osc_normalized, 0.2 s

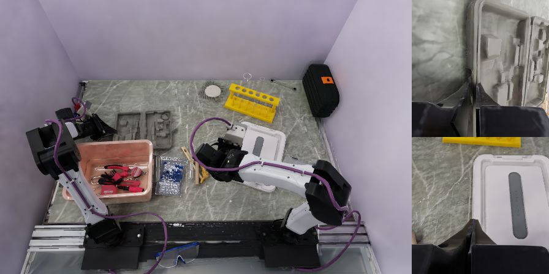R 283 -109 166, 87 -33 -36, -34 -94 2, 0. L 435 383 25, 64 -50 -57, 6 -72 70, 8. Camera -166 9 965, 52 -3 -86, -2 -100 2

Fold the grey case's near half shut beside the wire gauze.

[0.000, 0.000, 0.000, 0.000, 0.000, 0.000, 1.00, -0.002, 0.001, 0.082, 0.188, 0.016, 0.005, 1.00]
